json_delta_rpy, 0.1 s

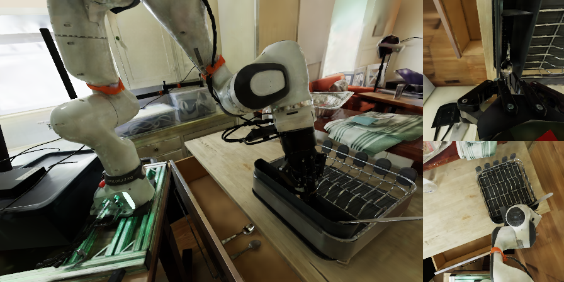R 517 -243 176, 10 -33 -94, 96 27 1, 23. Camera 282 -537 497, 6 90 -44, 99 -11 -11

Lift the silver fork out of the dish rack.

{"arm": {"position": {"x": -0.2, "y": 0.3, "z": 0.8}, "rotation": {"roll": 0.1, "pitch": -0.4, "yaw": -0.1}, "grip": 0.00}}
